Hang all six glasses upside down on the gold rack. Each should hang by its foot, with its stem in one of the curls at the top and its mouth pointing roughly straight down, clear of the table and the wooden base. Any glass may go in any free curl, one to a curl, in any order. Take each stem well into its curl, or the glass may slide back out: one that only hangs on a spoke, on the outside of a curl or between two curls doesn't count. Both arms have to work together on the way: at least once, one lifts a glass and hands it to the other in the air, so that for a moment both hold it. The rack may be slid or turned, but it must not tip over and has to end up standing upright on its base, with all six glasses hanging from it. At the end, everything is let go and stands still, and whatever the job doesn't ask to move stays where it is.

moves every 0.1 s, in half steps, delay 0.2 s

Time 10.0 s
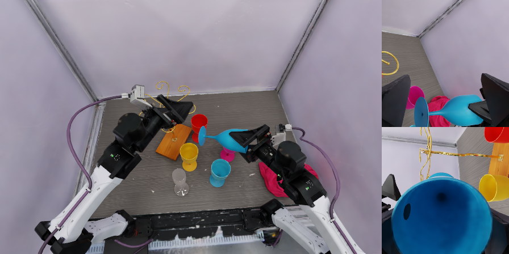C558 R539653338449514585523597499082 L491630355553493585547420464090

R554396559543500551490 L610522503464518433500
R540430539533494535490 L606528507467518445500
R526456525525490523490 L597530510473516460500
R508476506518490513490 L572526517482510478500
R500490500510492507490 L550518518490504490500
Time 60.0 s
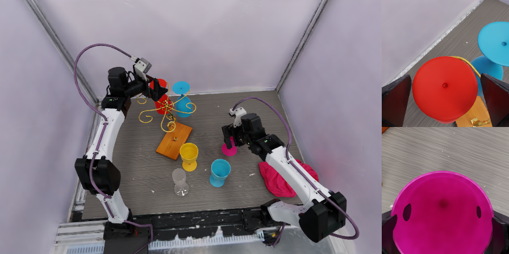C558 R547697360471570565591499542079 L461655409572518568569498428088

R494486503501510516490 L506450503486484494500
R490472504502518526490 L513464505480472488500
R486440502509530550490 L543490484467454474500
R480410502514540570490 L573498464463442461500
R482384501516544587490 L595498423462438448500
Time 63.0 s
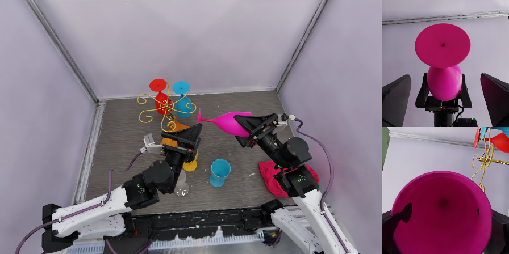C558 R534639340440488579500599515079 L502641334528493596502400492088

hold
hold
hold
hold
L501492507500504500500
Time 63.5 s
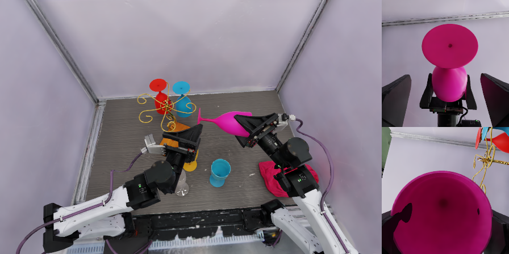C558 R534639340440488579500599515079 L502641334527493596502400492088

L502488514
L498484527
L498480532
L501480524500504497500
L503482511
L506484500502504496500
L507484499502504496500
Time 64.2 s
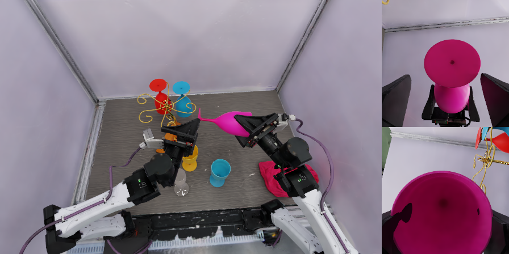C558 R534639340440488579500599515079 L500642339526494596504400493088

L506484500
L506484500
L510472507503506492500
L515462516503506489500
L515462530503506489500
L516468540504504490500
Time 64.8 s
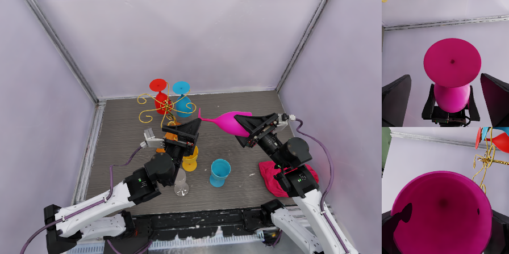C558 R534639340440488579500599515079 L501640341527493596503400492088

L512478538502504493500
L512480533503502494500
L508486517502502496500
L503494506500502497500
L499494501
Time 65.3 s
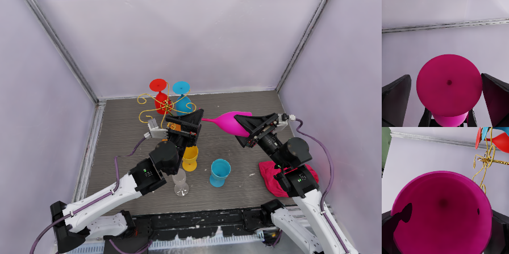C558 R534639340440488579500599515079 L503640348527494596504400493088

L497492500
L497492500502500496467
L497492500502500496467
L497494500502500496477
R500496500 L497496500500500497481
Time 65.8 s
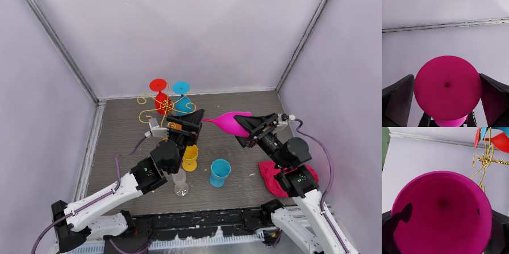C558 R534640340440489579501599514079 L503640348527494596503400493076

R500496500 L497496500500500497481
R500496500 L497496500500500497481
R500496500 L499496499
R500496500 L497496500
R500496500 L499496499
R500496500 L497496500
R500496500 L499496499
R500496500 L499496499
R500496500 L499496499
R500496500 L499496499
R500496500 L499496499
R500496500
R500496500 L497496500
R500496500 L499496499
R500496500
R500496500500500500514
R500496500500498500510
R500496500500500500509
hold
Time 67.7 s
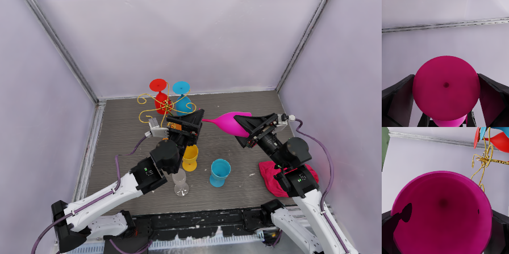C558 R534639340440488579500599515087 L503640348527494596502400493076

hold
R501504501
R501504501
R500506500
R500508500
R503512486496492498500
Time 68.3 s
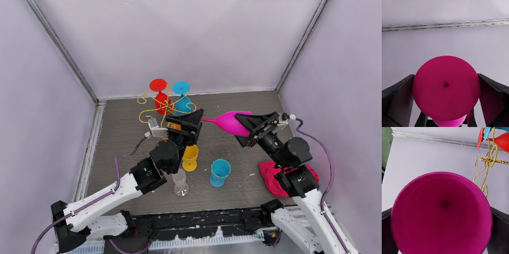C558 R534638340440487579499599516087 L503639348527494596501400493076

R508514473494484497500
R531512454496480498500
R555514442497480500500
R569512442501488499500 L500502503501500504490
R565520449502494496500 L498504504501500507490
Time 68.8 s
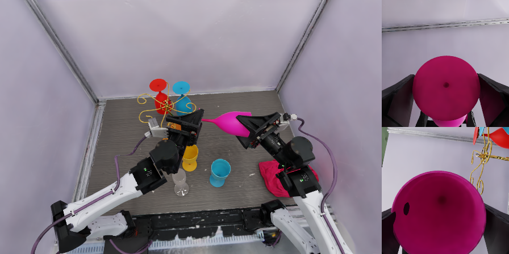C558 R541638337438488578500599515087 L503639348527493596501400493076

R533542477506496480500 L495512527503492530490
R510560504511498468500 L492520549504486548490
R471594525517492445500 L499520581507484574490
R448622538523490428500 L513530601506486591490
R429644548528486416500 L534540603507496603490
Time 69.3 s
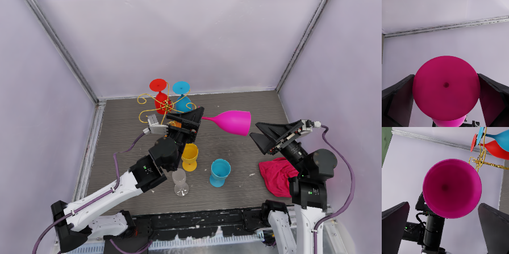C558 R548641333438488577511597523088 L502638353524493597516402489076

R428662558528488410500 L550548596506508610490
R428664555534490405500 L559554585506518608490
R427660548538488403500 L562550577507524606490
R430652534544486404500 L556554571507526601490
R436644528548486405500 L552556569509528599490
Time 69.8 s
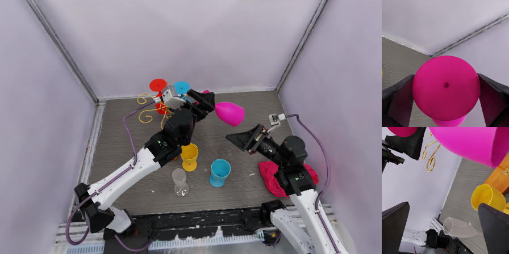C558 R531663339423510563547577544088 L508640372526501597566427483076

R441636520553484408500 L545560568509528594490
R444630514553482411500 L539564565510528589490
R449608507556480419500 L534568562509526582490
R449588504557478429500 L528570559509524577490
R453568506549480448500 L513564548505518561490
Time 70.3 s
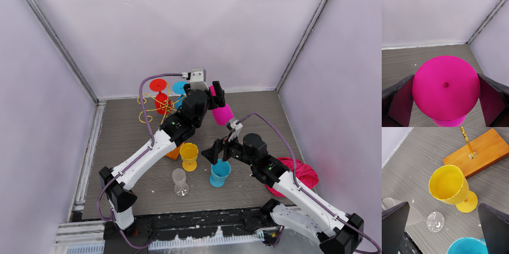C558 R514687339424538553564527572088 L516646386538511592591475466076

R454554510542484463500 L498558541503514547490
R470548515527492477500 L480544525499508528490
R478546515515496486500 L468526516500504514490
R493534513509500492500 L477520508498502507490
R500524508507502496500 L484518501
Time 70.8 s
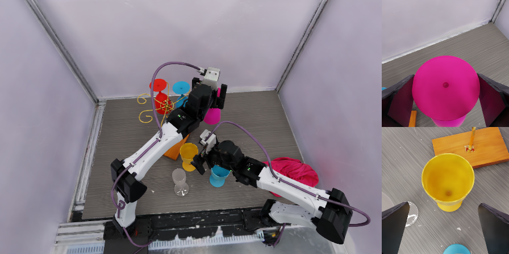C558 R505696339427545551558502581088 L515652393540518590592496460076

R504516504506502497500 L493500496
R506514500 L494492494
R506516500 L493494496
R506516500 L493494496
R504512499 L494492497
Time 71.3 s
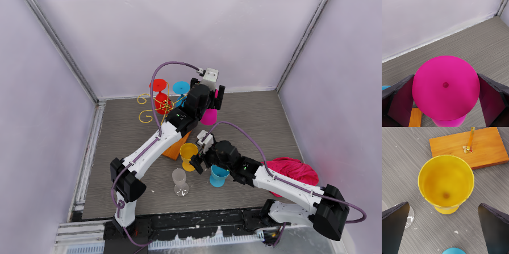C558 R505697340428545552559501581088 L514655393540521589591498459076

R503504500 L496490498
L497492503
L497496503
hold
hold
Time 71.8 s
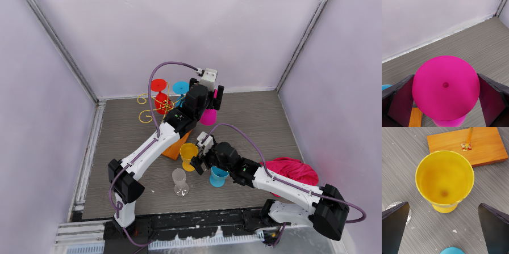C558 R505699340428545553559499581088 L513654393541519589591497459076

hold
hold
hold
hold
hold
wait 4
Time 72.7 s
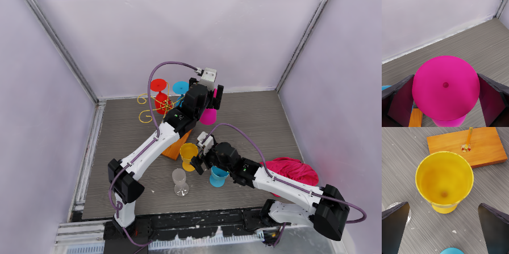C558 R505698340428545553559499581088 L513654393541519589591497459076

L484496498499496496490
L468488495499494493490
L439492489494492494490
L418488484492488494490
L409488482488486490490
L410496484480484488490
L418498492482486487490
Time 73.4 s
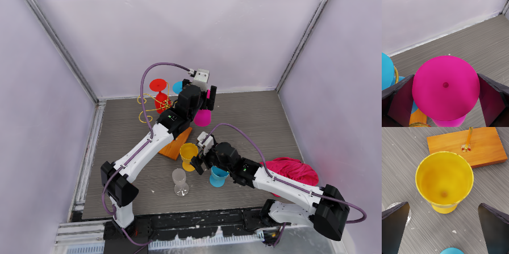C558 R505698340428545553559499581088 L502653391536521591593495464076

L426500501485486484490
L442502489493488490490
L455502473502490496490
L474502458507496499490
L484492454513498499490
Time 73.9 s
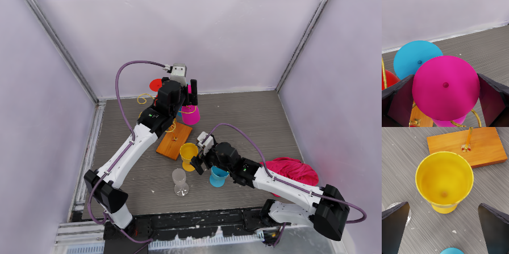C558 R505698340428545553559499581088 L486652389529523593595487473076

L494486459513500499490
L504490463513502502490
L508496479507502502490
L507506493500502503490
L506506503
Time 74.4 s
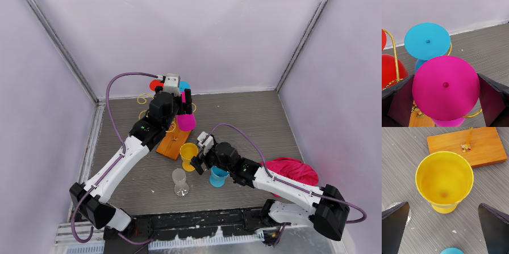C558 R505698340428545553559499581088 L484651381531518593595488471076

L506506503
R493504507503500503500 L508506503
R484506515504500504500 L508506503
R478518521 L514504492503502506490
R472524526503500503500 L520500484507502507490
R480524519 L527500477507504510490
R487514512501500501500 L533502471507506510490
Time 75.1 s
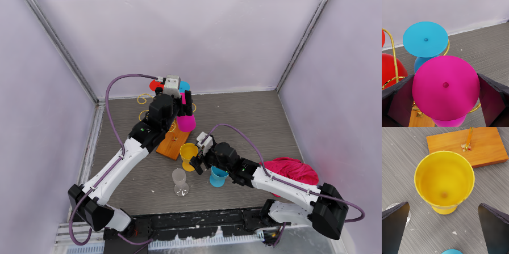C558 R504701341428545553559499581088 L485650381531518593595489470076

R491500508 L535488478508506506490
R491492508 L534476484510506502490
R491494508 L533478491508506500490
R491494508 L533480497508504500490
R484496515504500504500 L520492501503504500490
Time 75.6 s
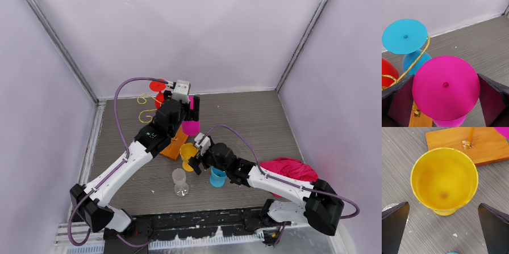C558 R503704342429546553559499581088 L493651376537517591593494464076

R478500518506500506500 L507502504500502500490
R473512523506500506500 L503504506
R471516525506500506500 L507504504
R471522525504500504500 L515494507503500500490
R474526522 L522482512506500497490
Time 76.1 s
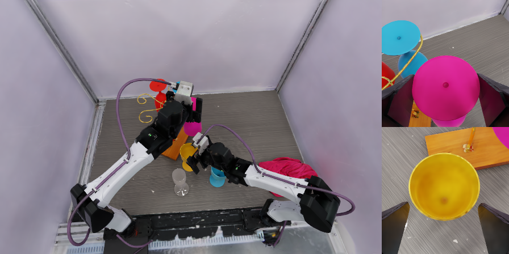C558 R500706344428545553559499581088 L494650375537517591593495463076

R475526521 L519482523507498499490
R477526519 L513482534508496500490
R480524516503500503500 L509486536507494502490
R483522514 L503486535508494503490
R490514510500500500500 L496500534506492506490
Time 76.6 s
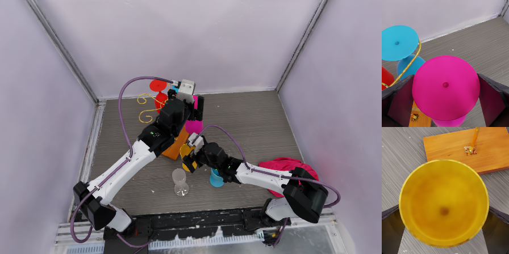C558 R496713347428545553559499581088 L496650378538516591593496463076

R494508506 L491514534503492509490
R497502503 L482508531506490506490
L480498525508490503490
R497500503500500500472 L483506519508492500490
R497500503500500500472 L490522515507494499490
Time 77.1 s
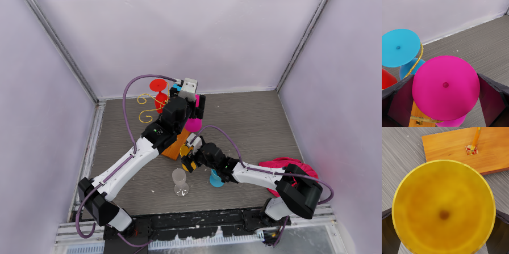C558 R495715348428545553559499581088 L495650381535515592593500464076

R497500503500500500479 L488538511
R498500504500500500481 L488536508501496501490
R498500504500500500481 L491524503501498499490
R499500501500500500481 L496516498501500499490
L496506498
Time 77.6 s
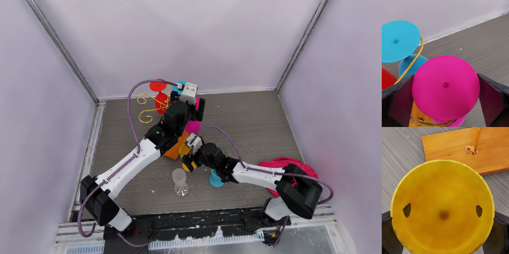C558 R495715348428545553559499581079 L495658382535516592594502465076

L496502498
L496504498
L494504500
L494504500
L496504498
